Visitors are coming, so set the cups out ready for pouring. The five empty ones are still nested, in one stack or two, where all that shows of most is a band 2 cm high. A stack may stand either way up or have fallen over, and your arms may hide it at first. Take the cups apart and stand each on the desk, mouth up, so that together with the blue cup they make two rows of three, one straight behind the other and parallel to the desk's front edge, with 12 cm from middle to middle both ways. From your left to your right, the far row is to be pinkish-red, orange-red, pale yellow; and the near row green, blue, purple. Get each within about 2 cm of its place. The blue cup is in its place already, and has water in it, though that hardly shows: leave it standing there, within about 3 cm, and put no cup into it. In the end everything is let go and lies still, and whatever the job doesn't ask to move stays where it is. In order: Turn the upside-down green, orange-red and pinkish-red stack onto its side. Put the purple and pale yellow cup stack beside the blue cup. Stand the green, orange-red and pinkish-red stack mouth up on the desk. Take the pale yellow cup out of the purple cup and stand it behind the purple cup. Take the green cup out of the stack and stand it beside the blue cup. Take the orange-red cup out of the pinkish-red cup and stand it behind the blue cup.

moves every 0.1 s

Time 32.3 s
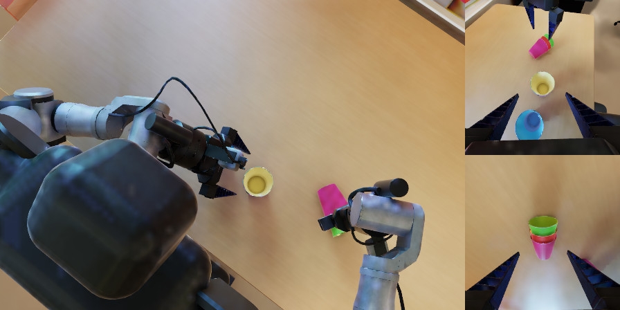C581 R575789259500600500407500462102e557712193 L512776281570567475466500406103e400739308

hold
R499505501503500502500 L496500504
R499511502506500503500 L492501507
R499520500510501504500 L484503514500498499500
R498526503514501506500 L477504518499496499500
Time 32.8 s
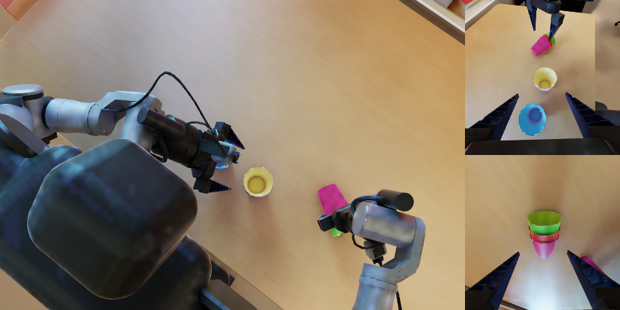C581 R574794261496599513408501461102e555714189 L507777286571566476468500405103e395737309

R498529500514502507500 L473505521499496499500
R499528501514502507500 L474504520500497499500
R499526501511502506500 L474504521500496499500
R499524501508502504500 L474503520500496499500
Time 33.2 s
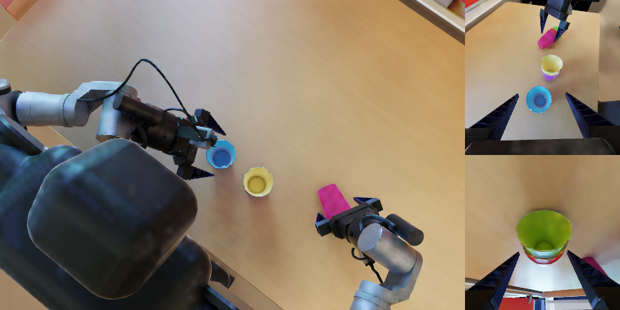C581 R573805263487594532408501461102e549720185 L497778294573565480473500404103e381730309

R499517502504502502486 L473504520500496499500
R500511500501502501486 L473504520500496499500
R501505500500500501465 L472504520500495500500
R500502500500500501472 L472502519500495500500
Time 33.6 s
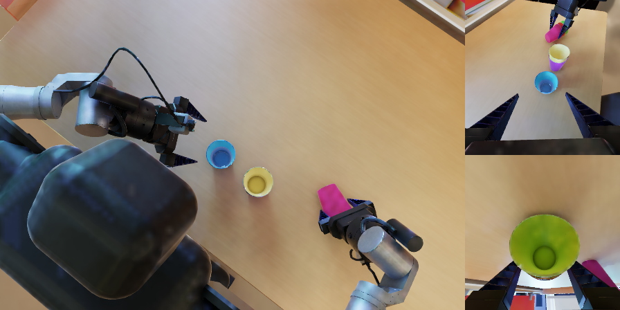C581 R573809263486593534407500462073e548722186 L485779303575564484479500402103e369721309

R500501500500501500484 L472501518499495500500
R500501500500501500492 L471501519500495500500
R499501499500500500492 L471501519500495501500
R499500499500500500492 L471501518500495501500
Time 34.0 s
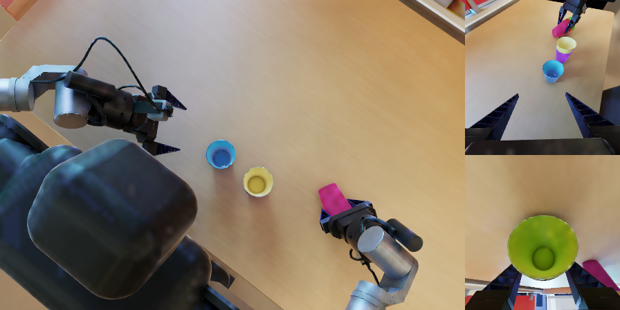C581 R573809263486593534407500463070e548722186 L474779311576564489486500401103e360709310

L473501517501495501500e484476495
L473501516500494502500e486477495
R501498500498499499490 L476500514500495501500
R500496500496499498490 L478500512500496501500
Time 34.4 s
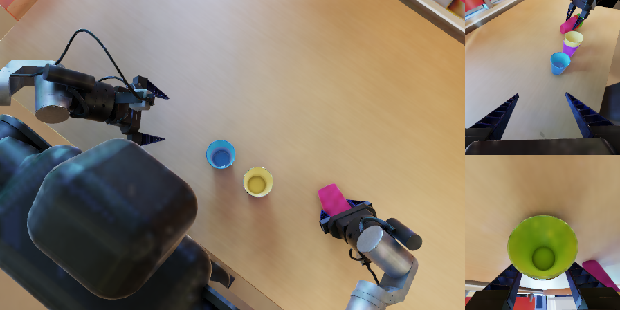C581 R573808263487594532407500463070e548721187 L464778317576565495493500400103e355699309

R500491501492498496490 L480501511500496502500
R500486502489497495490 L482500510500496501500
R500482505487495494490 L485499508500497501500
R500482504486495493490 L486501508500497501500
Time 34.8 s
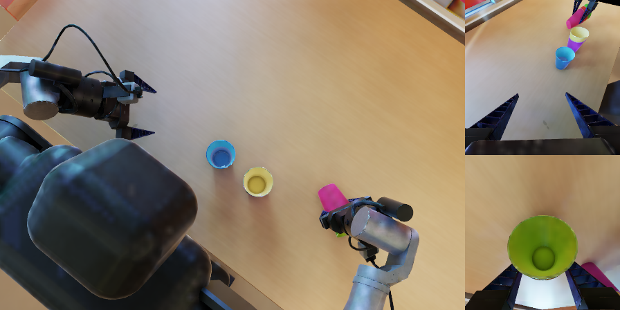C581 R573803262493599514409499460070e553718191 L457778321575566499498500400103e354691310

R500481504487495493490 L489500507
R500483503488496493490 L489501505500498501500
R500489504493497495490 L492502502e498496497
R499493504496498498490 L494500503500499501500
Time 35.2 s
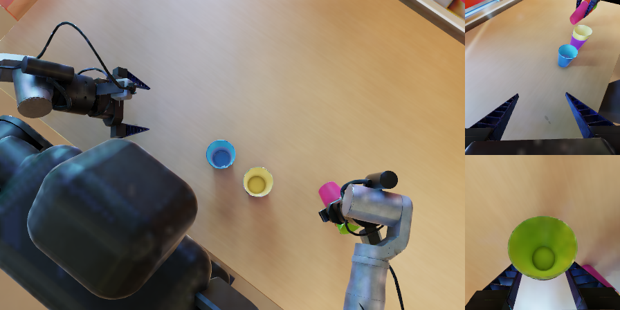C581 R573798263500600499411500455070e556716199 L454778323575566500500500400103e353686311

R500495501496499498490 L493500504500498501500
R501496502497499498490 L495500503
R500498501 L496500501
L495499502e503490506
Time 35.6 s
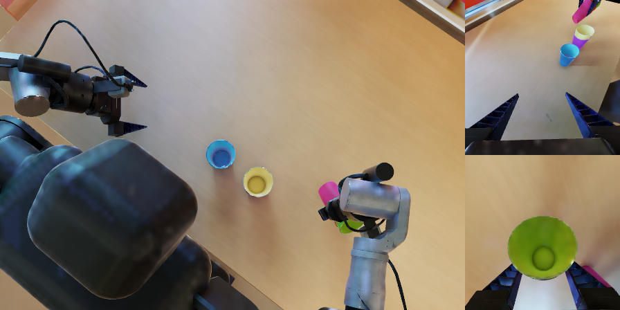C581 R573797263502600496411500454070e557716201 L452777324575567501502500400103e353684312

L494501502500499500500
L495502502
L495501502
L494501502500499501500
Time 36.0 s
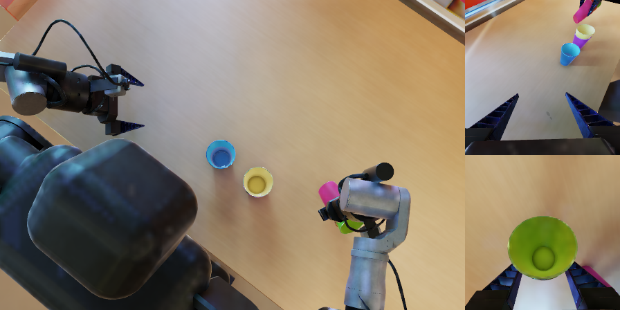C581 R573797263502600496411500454070e557716201 L450777326574567502503500400103e354681313

L496501502
hold
hold
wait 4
R497500503501497500490
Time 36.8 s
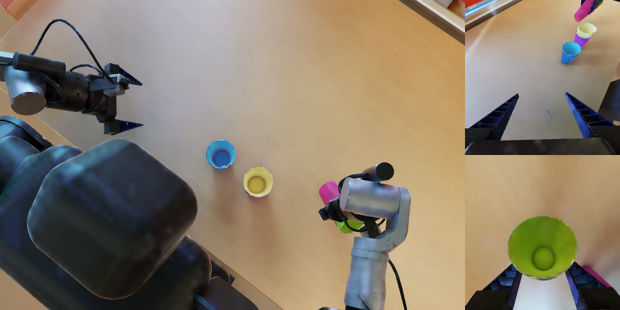C581 R573797263502600496411500454070e557716201 L450778326574567503503500400103e354681313

R495500506501494500490
R489500513500487500490
R486500517500482500490
R485500518501481501490
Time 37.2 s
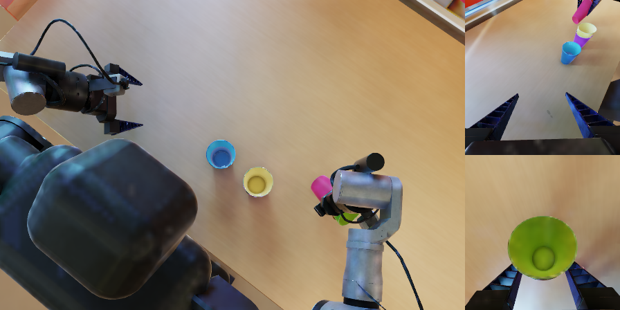C581 R569797269503600497422500437070e557716205 L450778326574567503503500400103e354681313

R485500517501481501490
R484500518501481501490
R484500518500482501490
R485500517500482500490
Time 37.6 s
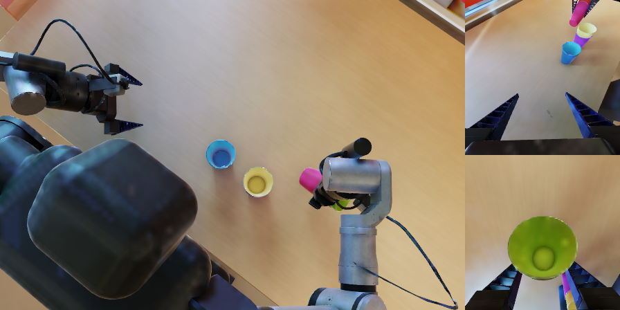C581 R562797276502600498443500418070e556717212 L450778326574567503503500400103e354681313

R485499517500481500490
R485500517500481501490
R485500517500481501490
R485500517500481500490
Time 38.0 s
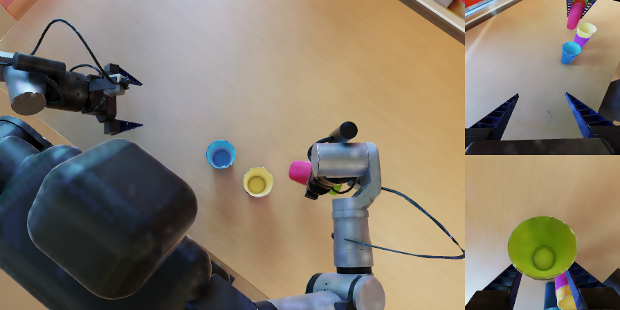C581 R556797283502600499469500405070e556717219 L450778326574567503503500400103e354681313

R484499517500481500490
R484500517500481500490
R484500517500481499490
R483500516500482499490
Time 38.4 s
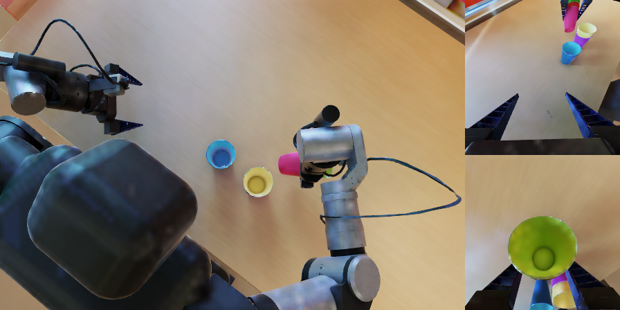C581 R550796290503600500496500400070e554716227 L450778326574567503503500400103e354681313

R484500516500481499490
R484500516500481498490
R484500517500482497490
R483500516501481497490
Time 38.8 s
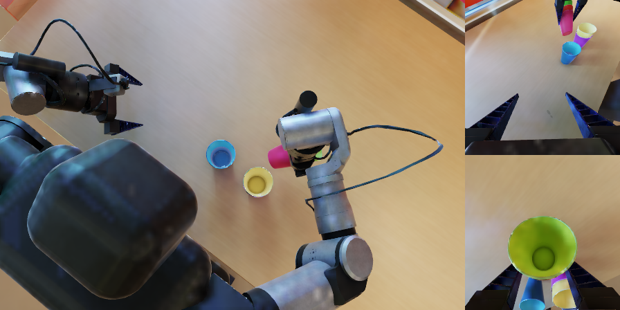C581 R543796297506600501524500403070e551716235 L450778326574567503503500400103e354681313

R483500516501481496490
R482500517502482496490
R481500517502482496490
R482500516503481495490
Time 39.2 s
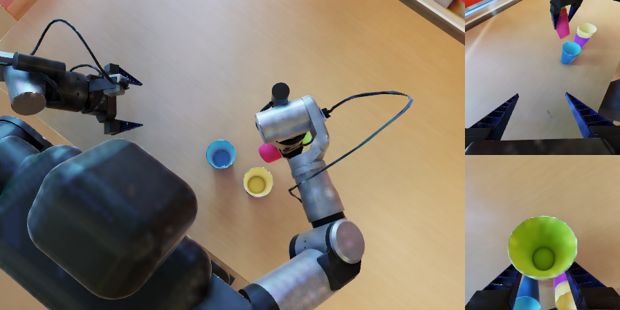C581 R537796304512599506549500413070e548716241 L450778326574567503503500400103e354681313

R480500517504481495490
R480500516504482495490
R480499516505482495490
R480499516506482494490
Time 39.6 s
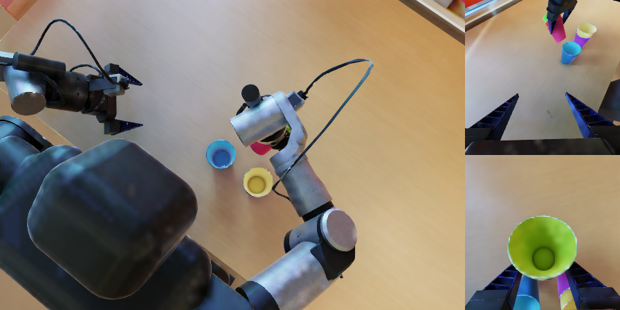C581 R529796311517597516570500429070e545716244 L450778326574567503503500400103e354681313

R480500515506482494490
R479500515507482495490
R480499515508483495490
R479499514508483496490
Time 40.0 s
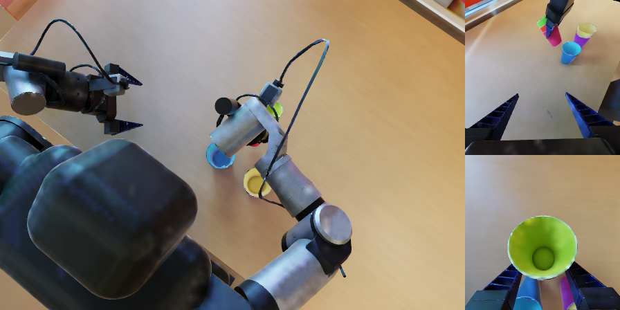C581 R521796319519592533587500451070e543717245 L450778326574567503503500400103e354681313

R478499513509483496490e497508495
R479499513509483496490e497509493
R477502511509484497490
R479501513510484498490
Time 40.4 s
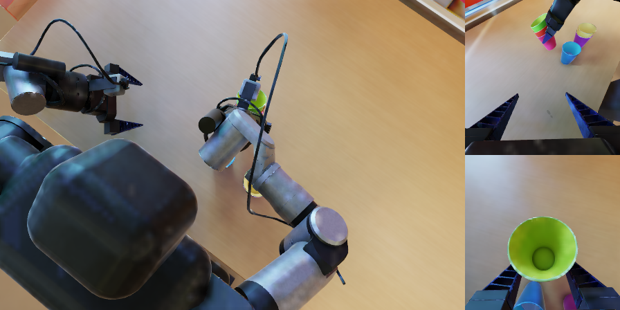C581 R514795325516586549595500470069e543720243 L450778326574567503503500400103e354681313

R479501511510484498490
R482501511510484498490
R480502510510484499490
R482501511511485500490
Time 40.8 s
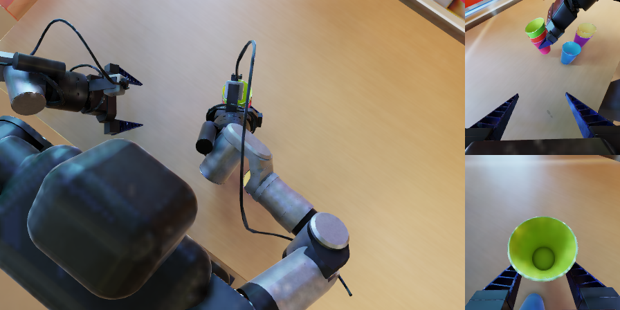C581 R507795331505576565600500493069e544721240 L450778326574567503503500400103e354681313

R480502510511485500490
R481503510511485500490
R482504510510485501490
R484505510510485502490
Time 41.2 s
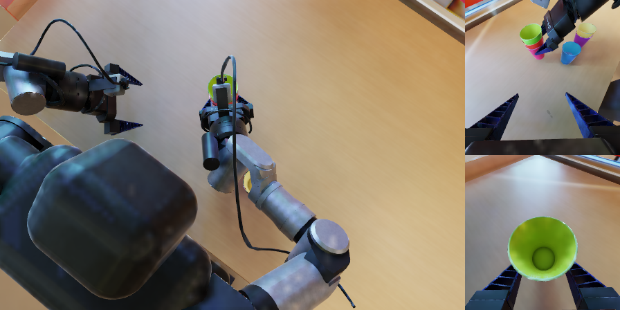C581 R498795336487564576599500516069e544723236 L450778326574567503503500400103e354681313

R486505510510486502490e497508491
R493506505505492501490e497507493
R494505504504495502490
R491504506505493503490
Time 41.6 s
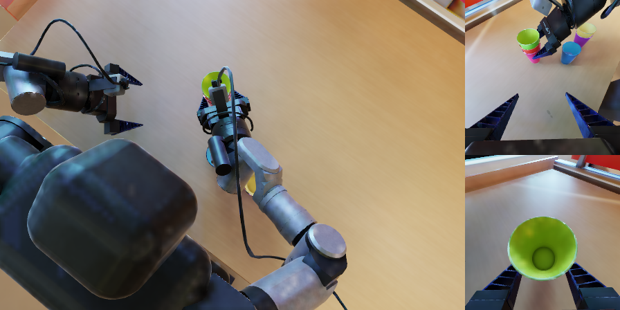C581 R494796340475556579596500530069e543725234 L450778326574567503503500400103e354681313

R493507504504494502490
R495505503504495501490
R494504502503496501490
R497505501
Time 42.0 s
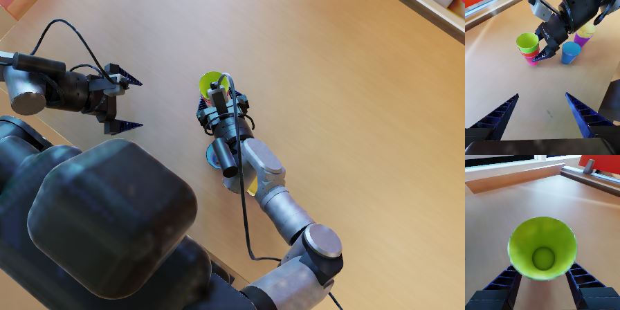C581 R492798341470551580593499536069e541726234 L450778326574567503503500400103e354681313

R497505501501499501490
R497505501501498501490
R498505501
R499503500500499500527
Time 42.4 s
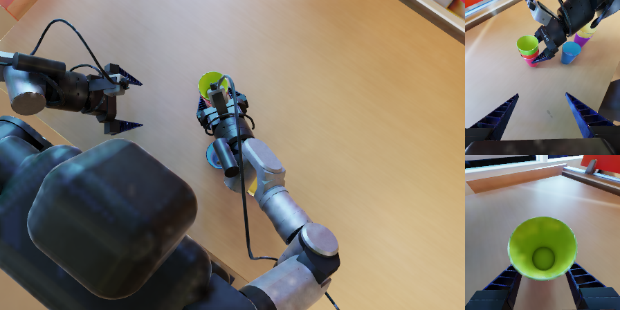C581 R492800342468550580593500537073e540727235 L450778326574567503503500400103e354681313

R498501499500499500527
R499501499500500500518
hold
hold
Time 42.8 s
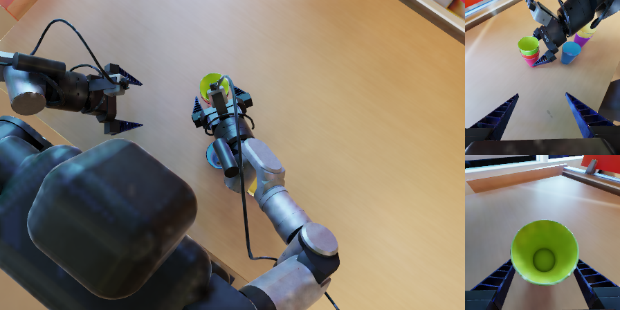C581 R491800342468550580593500537095e540727234 L450778326574567503503500400103e354682312

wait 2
R502494495 L504500501
R504488491 L508500502
R510485483499500500506 L514499505500499501500
R513484476499499500506 L519498507
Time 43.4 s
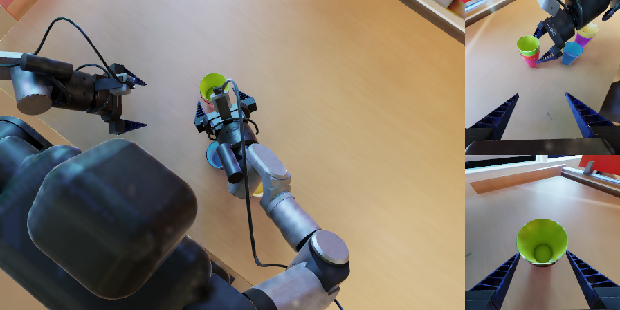C581 R495796336468551580593500537098e546724230 L453778326573569503504499400103e353689309

R516486472499499499505 L524496510
R515489470498500500500 L525497510501500501500
R513491469 L525498509
R513491469498500500500 L527497508500499501500
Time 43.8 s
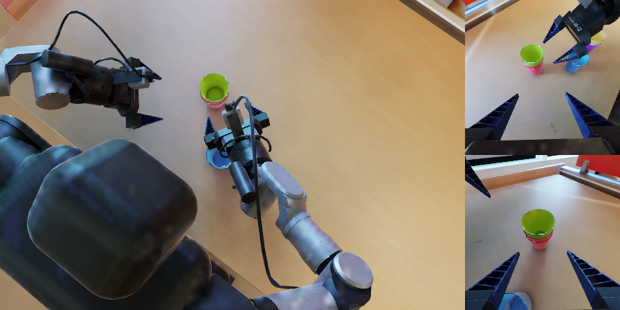C581 R502791324468553579593500537102e554719220 L463778330571570504505500400103e356701309

R513490468498500499500 L525498508
R512490468 L524498508500500501500
R511491468498500500500 L522499508
R511490468 L521498507501500501500
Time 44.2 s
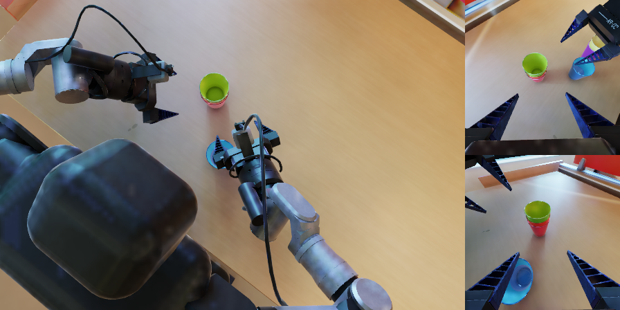C581 R508787311469556577593500537102e559712209 L473777333570571504506500400103e363710313

R511491468498500500500 L519499507
R511492467498500500500 L518499506500500501500
R511492468498499499500 L515500506
R511494469 L515499505500500501500
